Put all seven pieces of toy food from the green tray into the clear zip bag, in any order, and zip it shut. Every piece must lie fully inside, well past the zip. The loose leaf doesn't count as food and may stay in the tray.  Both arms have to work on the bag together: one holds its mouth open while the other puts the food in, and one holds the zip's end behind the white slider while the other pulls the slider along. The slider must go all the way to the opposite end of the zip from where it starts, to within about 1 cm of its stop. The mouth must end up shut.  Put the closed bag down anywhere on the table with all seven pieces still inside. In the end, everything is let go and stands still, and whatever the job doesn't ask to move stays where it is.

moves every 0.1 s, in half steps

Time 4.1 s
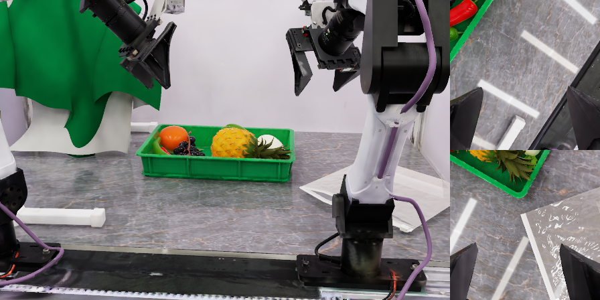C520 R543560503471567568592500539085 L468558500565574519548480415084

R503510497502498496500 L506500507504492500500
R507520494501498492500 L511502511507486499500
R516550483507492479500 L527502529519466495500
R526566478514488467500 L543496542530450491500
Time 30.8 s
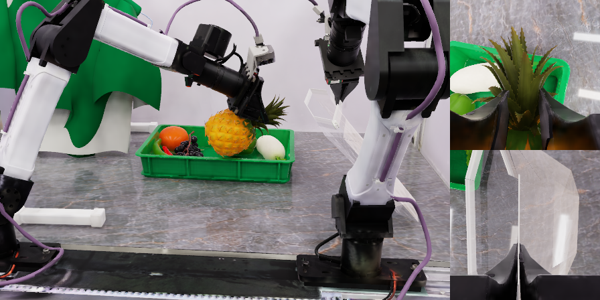C520 R555565502504571570600491503001 L523582529588541525518519403026

L530258486501444388490
L521248487502440386490
L510240491503438382490
L499240493502436380490
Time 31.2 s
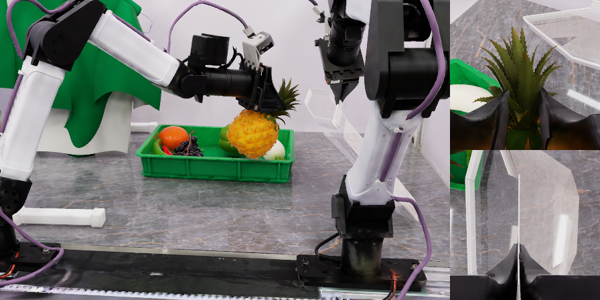C520 R555565502504571570600491503001 L531572525588512546546501411026

L486250492502434380490
L476264490498434380490
L467290491496436386490
L464326494493440393490
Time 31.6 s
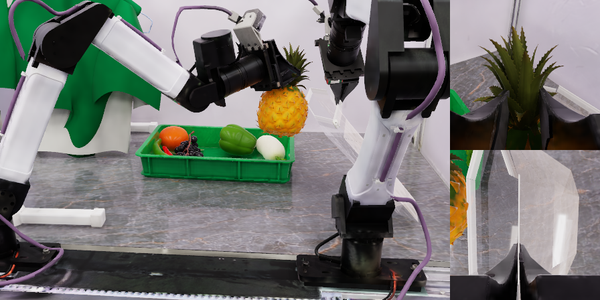C520 R555565502504571570600491503001 L534554521571479567563477426026

L462364504491450412490
L459374509495458424490
L452370510501470440490
L452366510506480450490
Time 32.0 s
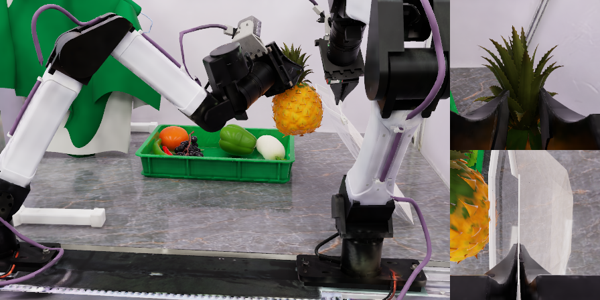C520 R555565502504571570600491503001 L534553521553470579569460439026

L458372506506488459490
L466382503508492466490
L470388500506494470490
L472390499507494473490
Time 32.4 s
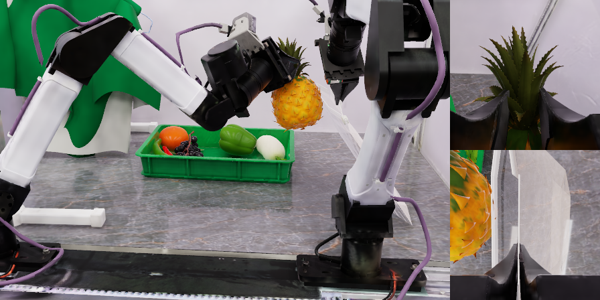C520 R555565502504571570600491503001 L532549522548467581568456441026

L473398497506496474490
L476416496506498481490
L478436495504498486490
L486458496504500491490
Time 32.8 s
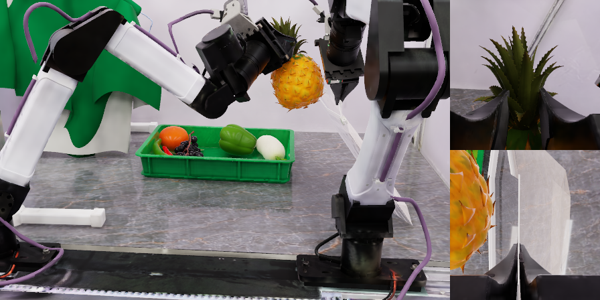C520 R555565502504571570600491503001 L529538521543460581564451441026

L496486498
L504512502
L509526504499500508490
L509526504499500508490
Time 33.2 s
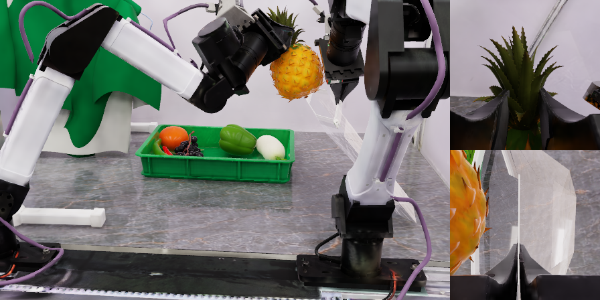C520 R555565502504571570600491503001 L528534521542457580563450441026

L510526502499500508490
L510526502499500508490
L508524501497500507490
L507524503497500507490
L507524503497500507490
L507520503
